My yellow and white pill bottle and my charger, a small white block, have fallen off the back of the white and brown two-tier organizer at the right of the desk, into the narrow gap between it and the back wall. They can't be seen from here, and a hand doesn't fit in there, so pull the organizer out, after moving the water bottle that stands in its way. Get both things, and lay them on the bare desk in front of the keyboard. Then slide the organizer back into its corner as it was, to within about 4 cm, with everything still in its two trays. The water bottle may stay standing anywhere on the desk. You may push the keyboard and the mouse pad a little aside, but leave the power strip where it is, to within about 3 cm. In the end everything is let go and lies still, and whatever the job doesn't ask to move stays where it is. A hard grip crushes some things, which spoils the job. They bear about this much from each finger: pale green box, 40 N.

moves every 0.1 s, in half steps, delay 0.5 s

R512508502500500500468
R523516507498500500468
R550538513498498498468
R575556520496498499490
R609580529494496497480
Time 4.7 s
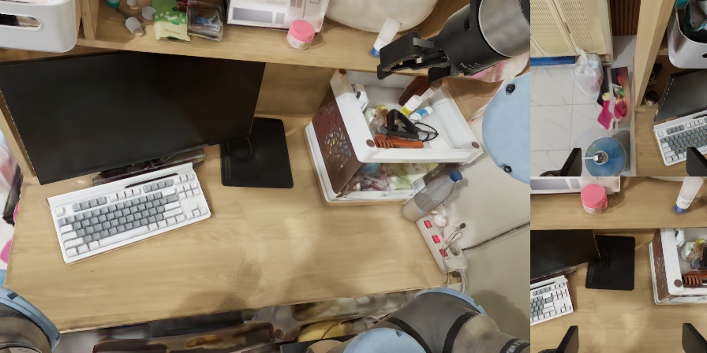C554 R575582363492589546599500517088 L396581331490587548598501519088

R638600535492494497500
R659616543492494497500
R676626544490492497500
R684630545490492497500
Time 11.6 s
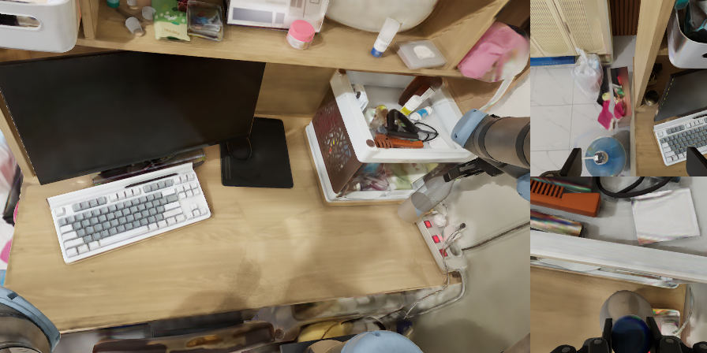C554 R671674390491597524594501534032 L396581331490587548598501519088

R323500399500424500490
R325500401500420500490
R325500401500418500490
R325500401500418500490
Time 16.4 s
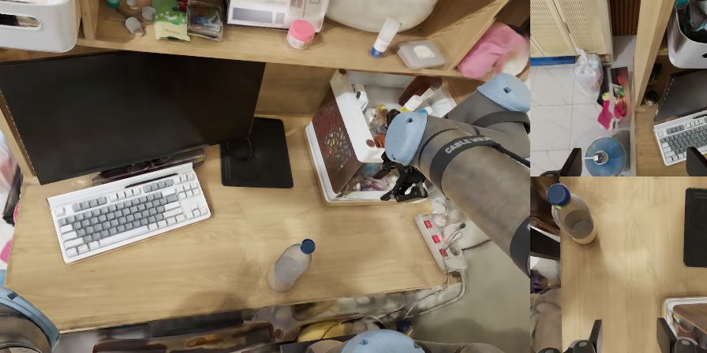C554 R608655363485599502484495599050 L396581331490587548598501519088

R644520623504500487500
R615518599503500490500
R589516577503500492500
R559512550501500494500
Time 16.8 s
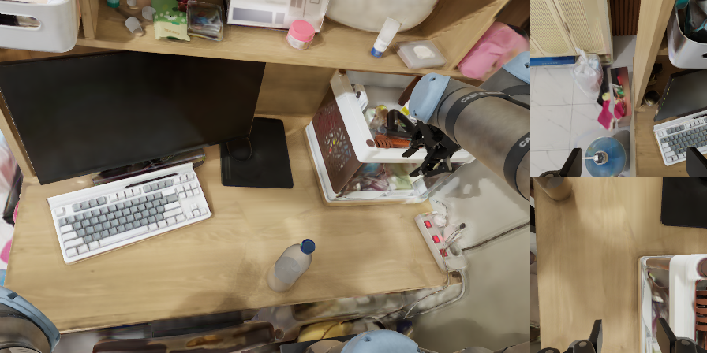C554 R629654381491599505483493598050 L396581331490587548598501519088

R535508532
R519504518
R510502511
R505502505
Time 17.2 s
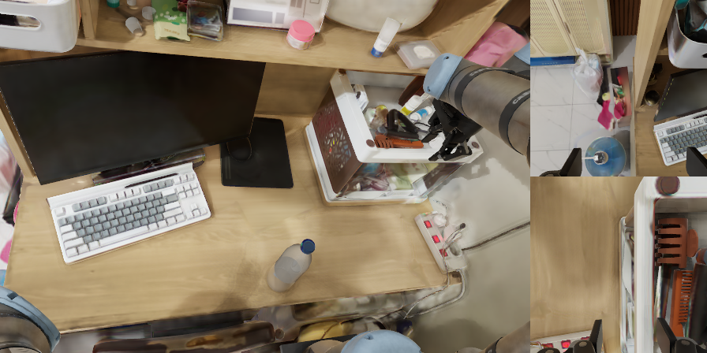C554 R646656396496600507483493598050 L396581331490587548598501519088

R503502504
hold
hold
hold
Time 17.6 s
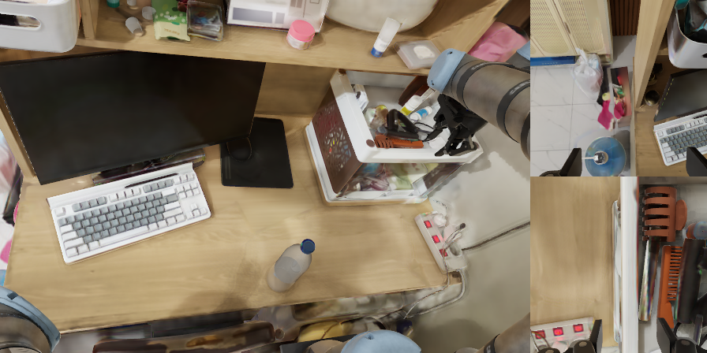C554 R652657400498600507483493598050 L396581331490587548598501519088

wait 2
R500514500
R498528502
R498550502
R498568502
R498572502
R497570505
R496552503
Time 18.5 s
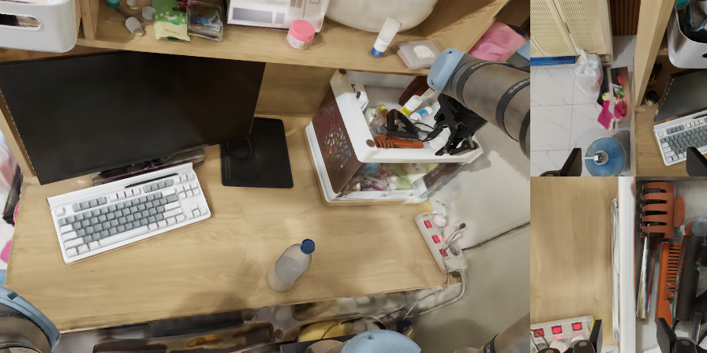C554 R652658401499600507483492598050 L396581331490587548598501519088

R496534501
R498520500
R498512498
R498506498
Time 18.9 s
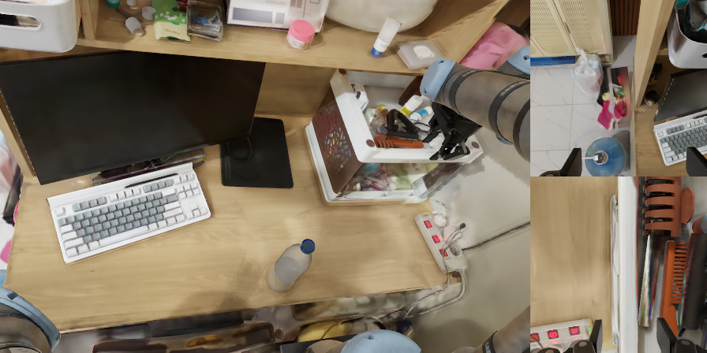C554 R653664402499600508483492598050 L396581331490587548598501519088

R498504498
R498502498
hold
hold
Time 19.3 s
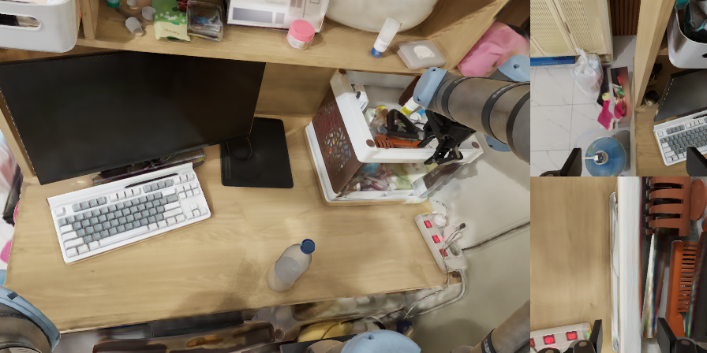C554 R652669402499600508483492598050 L396581331490587548598501519088

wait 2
R500500500500500500460
R500500500500500500460
R500500500500500500460
hold
R500500500500500500461
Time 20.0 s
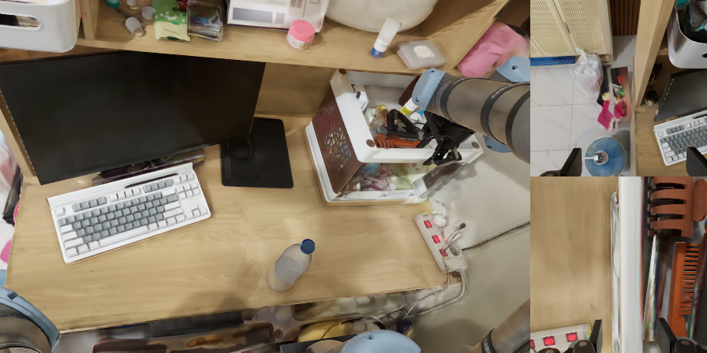C554 R652670402499600507483493598050 L396581331490587548598501519088

R500500500500500500477
R500500500500500500485
R500500500500500500485
R499494490500500500485
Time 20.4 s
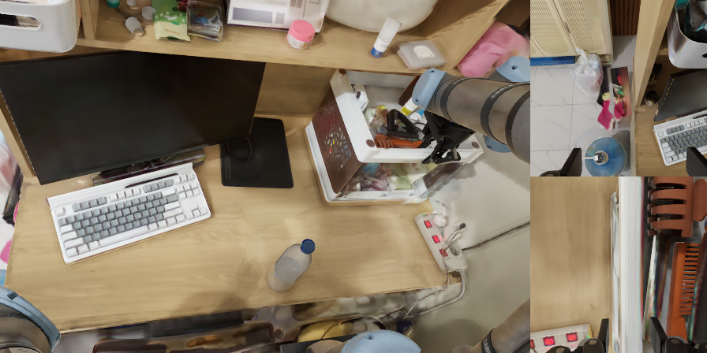C554 R652670402499600507483493598031 L396581331490587548598501519088

R495486480
R478486475500504500490
R462484475500506500490
R441484480502510500490
R423486484502512500490
R416488479504514499490
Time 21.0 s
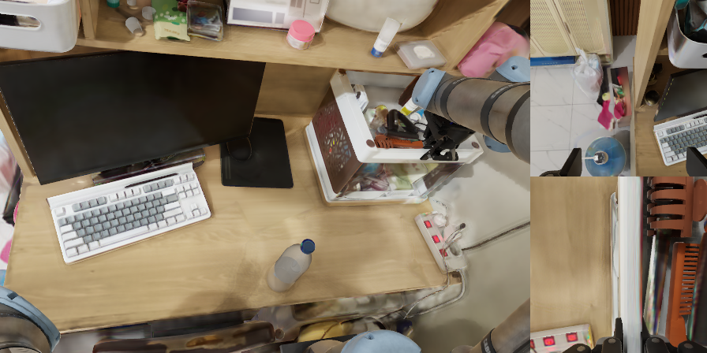C554 R652670402499600507483493598015 L396581331490587548598501519088

R414490476504516499490
R429492453504514499490
R447492435504512499490
R467492410502510500490
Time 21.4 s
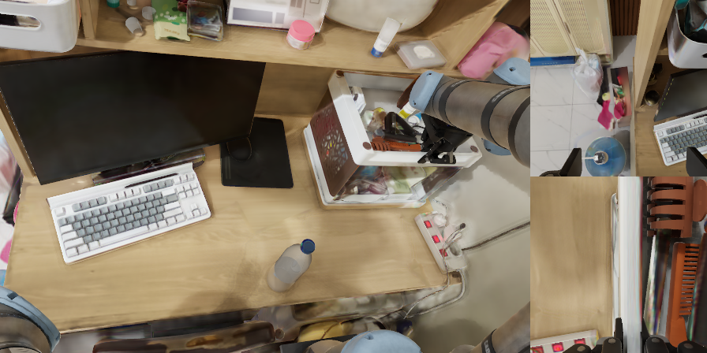C554 R648669398499600506485494599015 L396581331490587548598501519088

R485492393502508500490
R496492379502506500490
R502492370
R507494362
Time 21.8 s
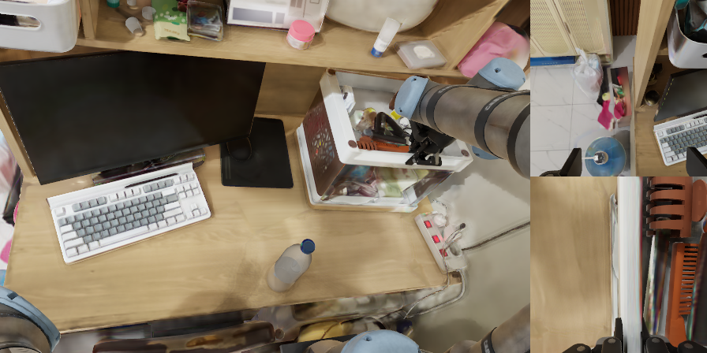C554 R638669394499600507491493599015 L396581331490587548598501519088

R509494357
R510494353
R510494351
R510494349
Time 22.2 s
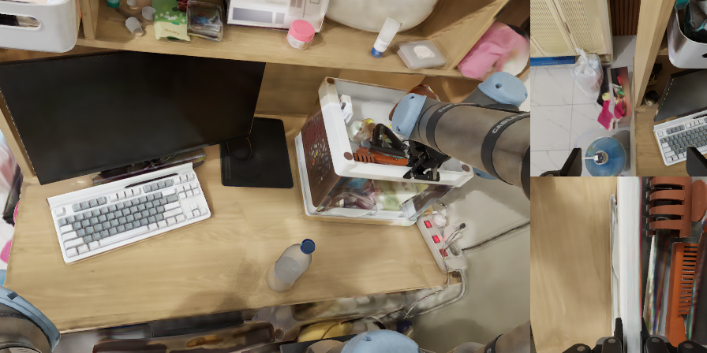C554 R635669382499600506494494600015 L396581331490587548598501519088

R510494349
R509496347
R507496348
R508496350
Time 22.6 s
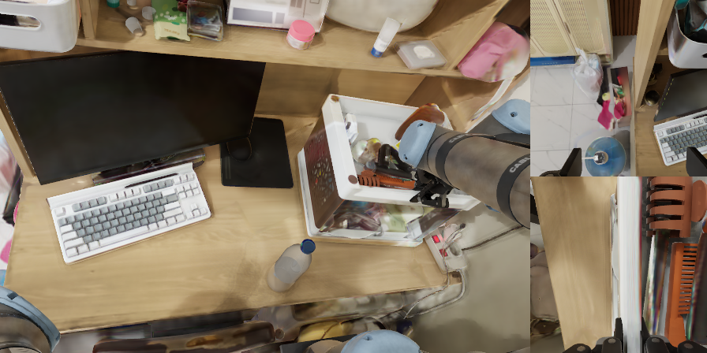C554 R636668364499600506495494600015 L396581331490587548598501519088

R508498352
R507498374
R506500394
R504500429
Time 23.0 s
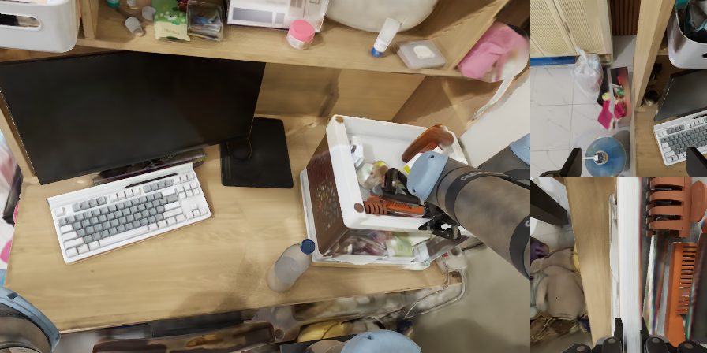C554 R637668346499600507495493600015 L396581331490587548598501519088

R502500457
R503498477
R503498492
R502496498
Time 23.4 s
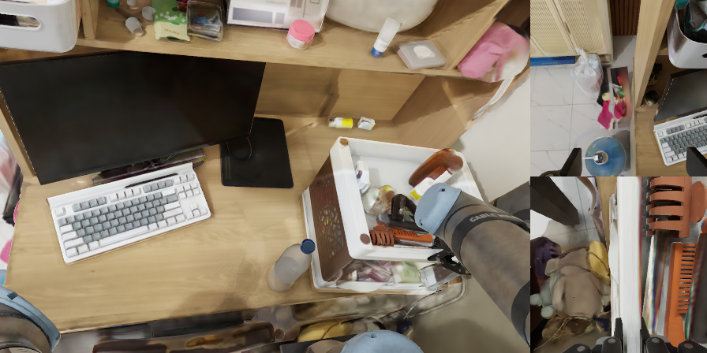C554 R638668328499600507495493600015 L396581331490587548598501519088

hold
hold
hold
hold
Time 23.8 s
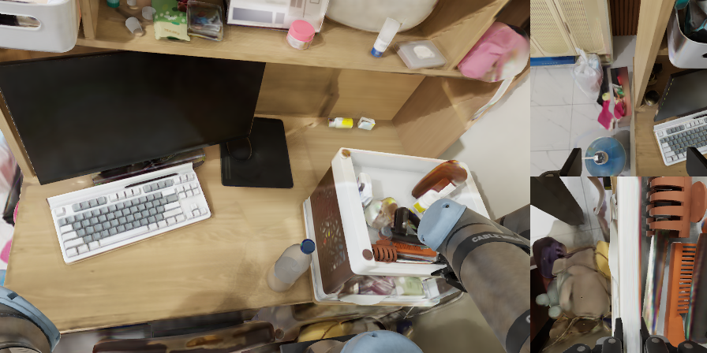C554 R638668321499600507495493600015 L396581331490587548598501519088

hold
hold
hold
R500500502500502500533
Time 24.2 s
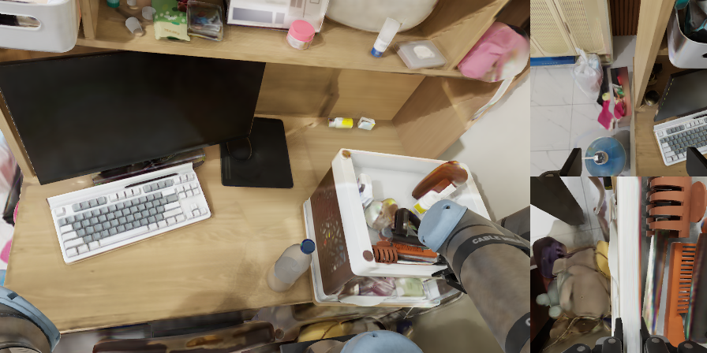C554 R638668321499600507495493600015 L396581331490587548598501519088

R500500502500502500533
R500484500500502500533
R500468498500500498533
R487436496500500498527
R475408495500500498511
R450392503499502496500
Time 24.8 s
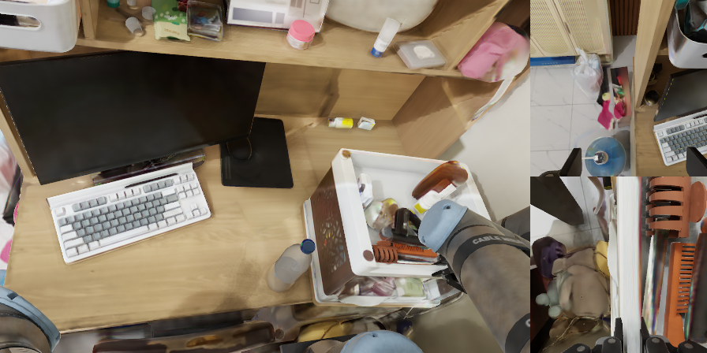C554 R638668321499600508495492600015 L396581331490587548598501519088

R429384510499504494500
R396398522499506490500
R371416532500508488500
R350444543500510486500
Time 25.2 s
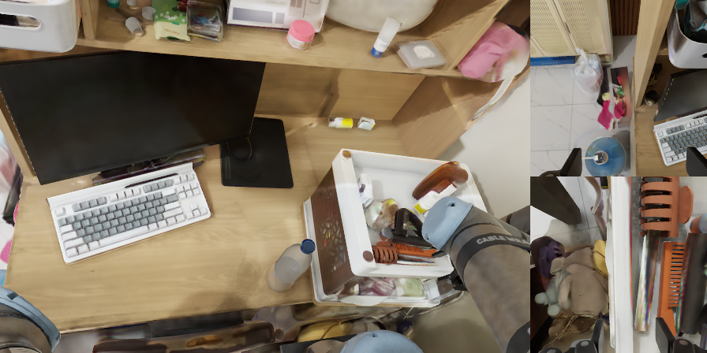C554 R638664322500600509496491600048 L396581331490587548598501519088

R337470551500510484500
R329498560500512484500
R323520567502512482500
R321550575499514480500
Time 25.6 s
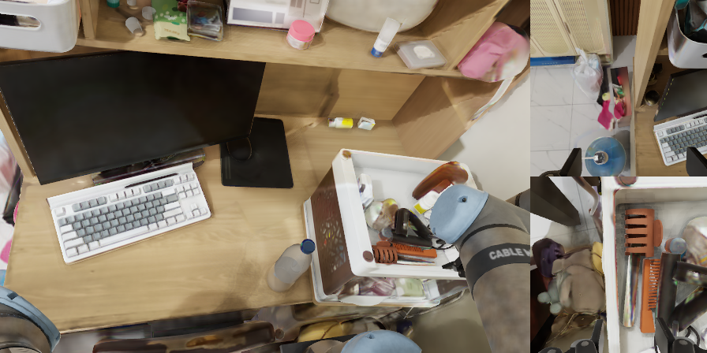C554 R630650324503600509498491600048 L396581331490587548598501519088

R318572584499516476500
R327600592498518474500
R334622600496520474500
R359648606496522474500
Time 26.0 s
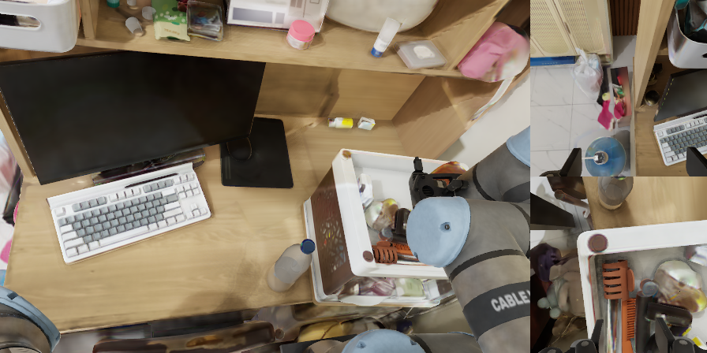C554 R611645331509599509502490600048 L396581331490587548598501519088

R380666611494522475500
R409682617491524477500
R434692620489524479500
R463698628485522482500
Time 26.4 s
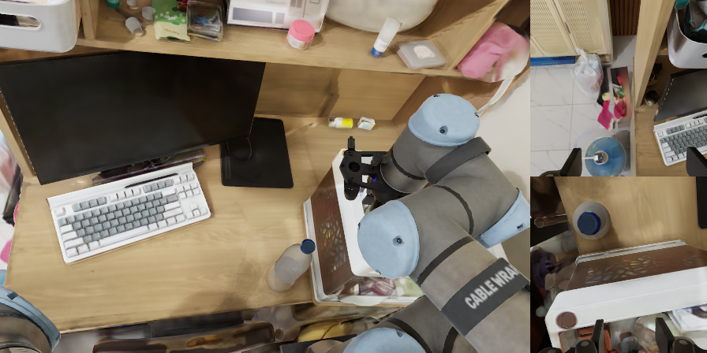C554 R589652342518598509508490599048 L396581331490587548598501519088

R486700633484522484500
R514694645482520486500
R533686653483518490500
R553668666481514495500
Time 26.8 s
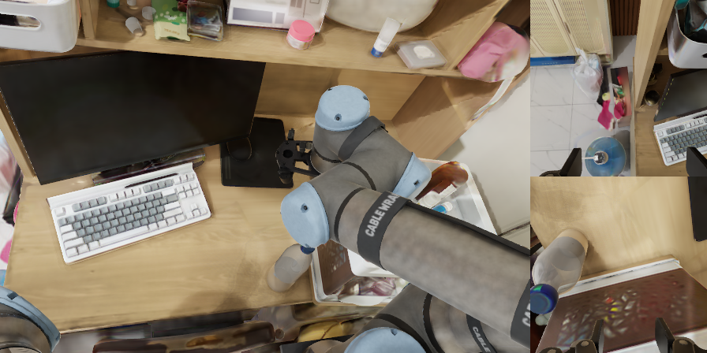C554 R574669356528596504516491598048 L396581331490587548598501519088

R567652677482510498500
R584628688484504504500
R595608695487498508500
R608584697492490513500
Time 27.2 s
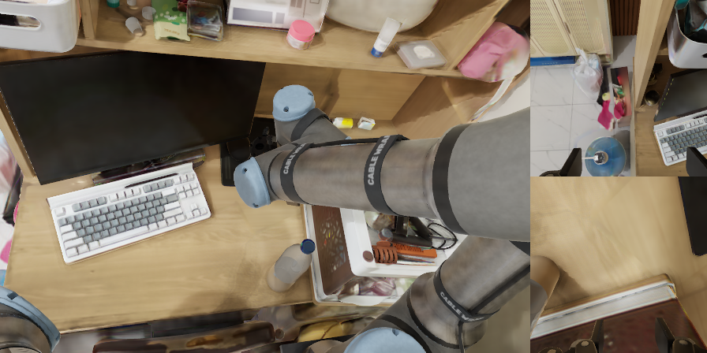C554 R570692373534594496525495597048 L396581331490587548598501519088

R618564696498484518500
R625546693507478523500
R633534690514472526500
R636522683522468527500
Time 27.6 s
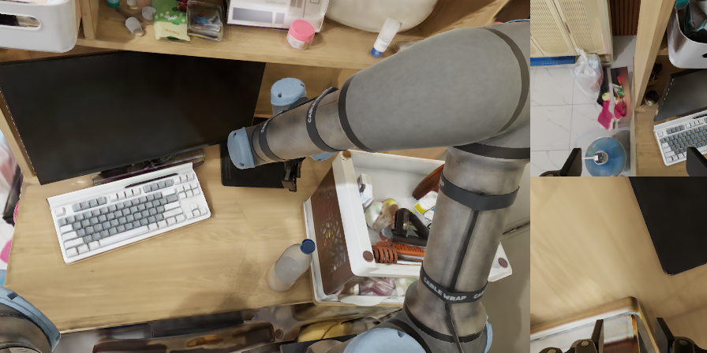C554 R576710395534593489529501596048 L396581331490587548598501519088

R640514679528464528500
R641508672536462529500
R642504668540460529500
R641500662546460528500
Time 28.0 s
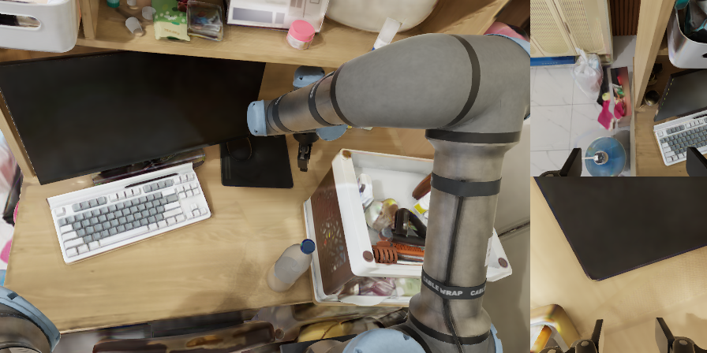C554 R589718419528596490524503597048 L396581331490587548598501519088

R641498658550460525500
R631496642550464523500
R620496627547468520500
R596498598538474515500
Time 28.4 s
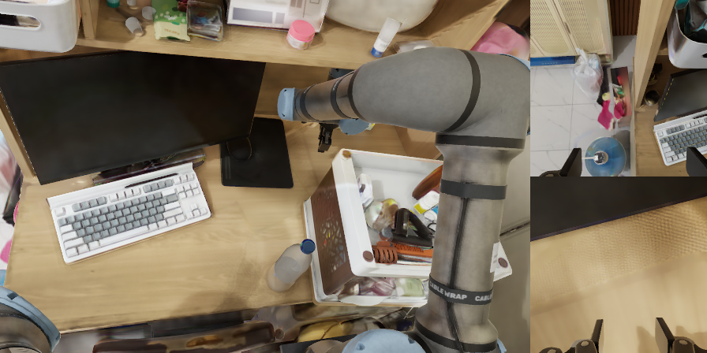C554 R604719442516599504510494599048 L396581331490587548598501519088

R577500574530480512500
R551504546519488507500
R532506524511492505500
R517508510504496501500
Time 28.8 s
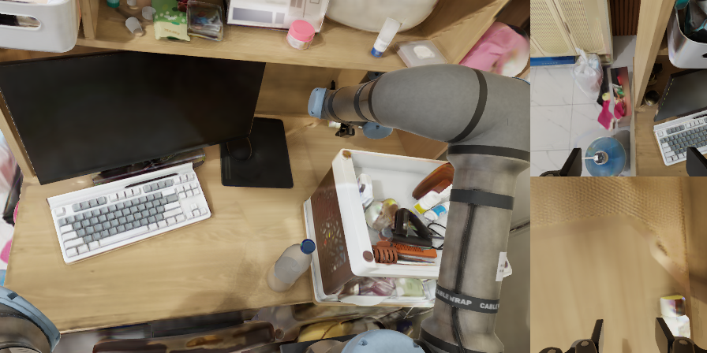C554 R621718462502597526496474597048 L396581331490587548598501519088

R508508501
R506510497
R503510495
R501510494
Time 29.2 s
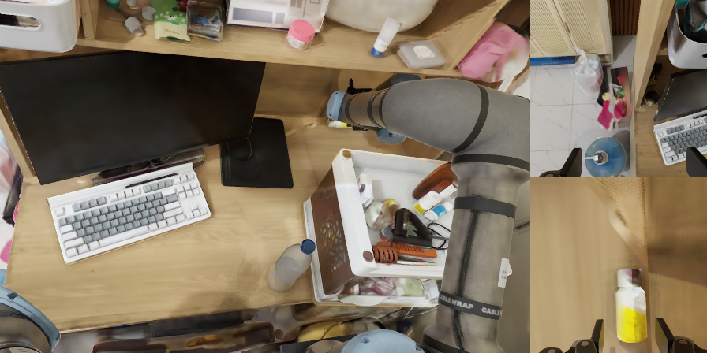C554 R630717473494592539490460591048 L396581331490587548598501519088

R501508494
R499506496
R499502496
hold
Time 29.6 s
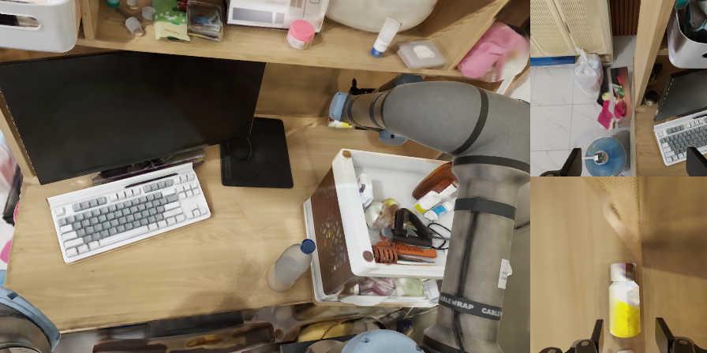C554 R632717474493591541489458590048 L396581331490587548598501519088

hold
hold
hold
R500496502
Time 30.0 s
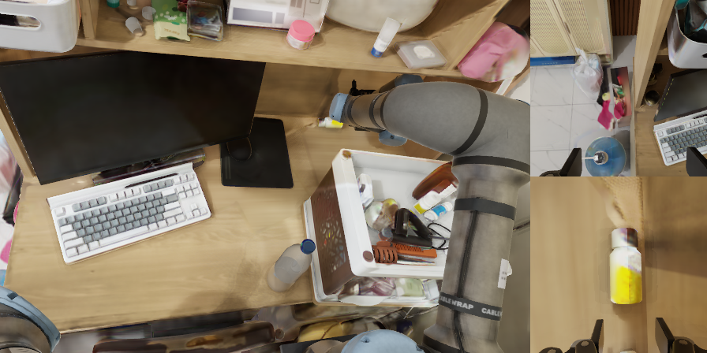C554 R632718474493591541489459590048 L396581331490587548598501519088

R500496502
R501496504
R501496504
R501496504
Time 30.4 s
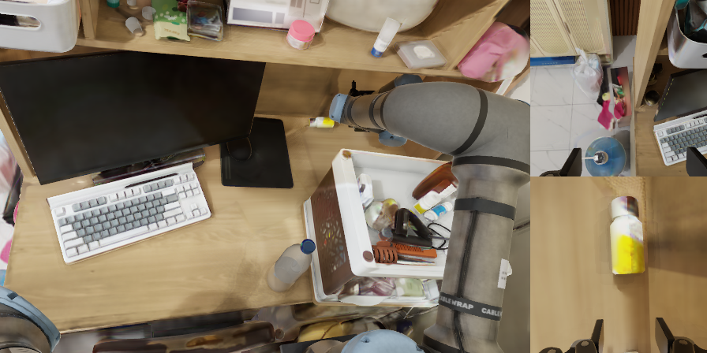C554 R632719473493591540489459591048 L396581331490587548598501519088

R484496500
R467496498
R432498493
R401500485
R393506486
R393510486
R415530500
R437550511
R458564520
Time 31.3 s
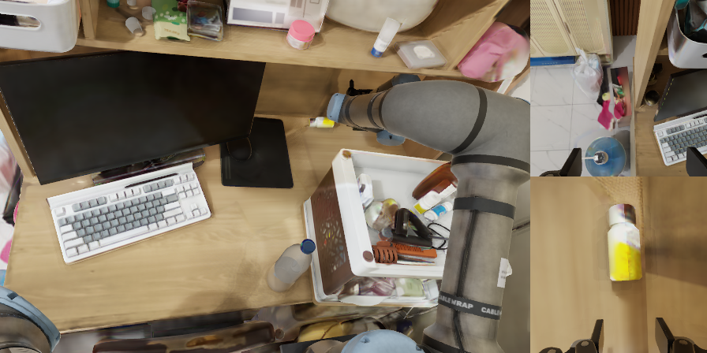C554 R629718473493591541489459590048 L396581331490587548598501519088

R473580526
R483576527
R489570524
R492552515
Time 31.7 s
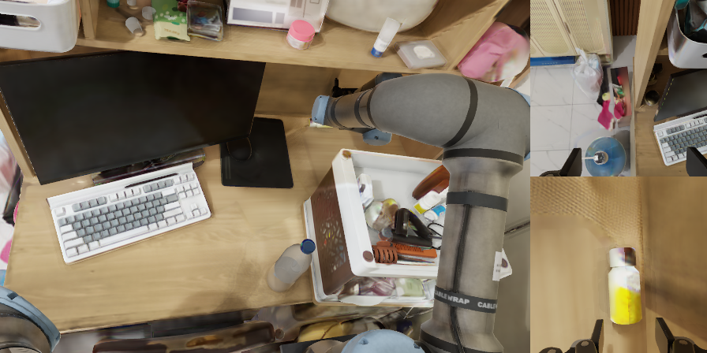C554 R617719472493591541489459590048 L396581331490587548598501519088

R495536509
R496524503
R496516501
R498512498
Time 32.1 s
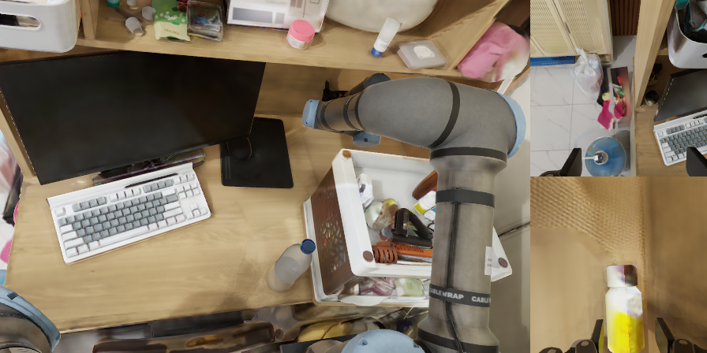C554 R613726475493591541489459590048 L396581331490587548598501519088

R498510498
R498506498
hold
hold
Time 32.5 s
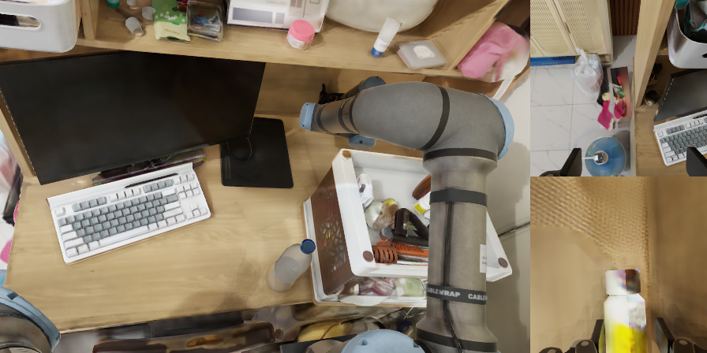C554 R612730477493591541489459590048 L396581331490587548598501519088

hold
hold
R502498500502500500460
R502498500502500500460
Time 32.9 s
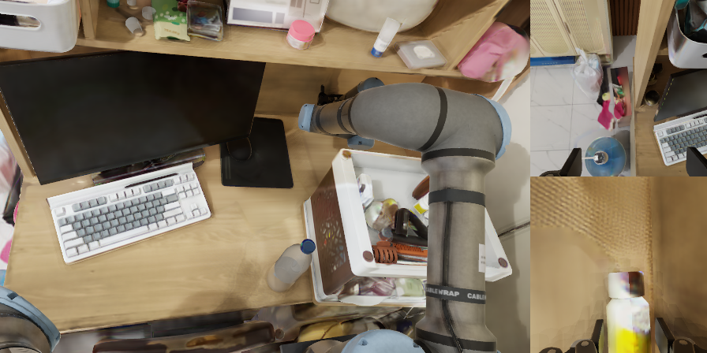C554 R612732477493591540489459591048 L396581331490587548598501519088

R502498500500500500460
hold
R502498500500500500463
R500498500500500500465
